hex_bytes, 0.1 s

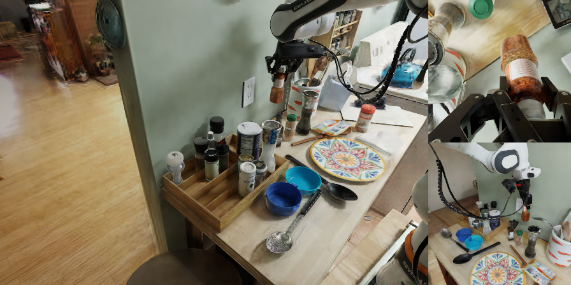R 250 378 961, -3 97 26, -99 -1 -10, 43. Camera 634, -1 58 82, 100 1 0

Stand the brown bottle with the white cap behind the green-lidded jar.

81A7FD870800800800F67
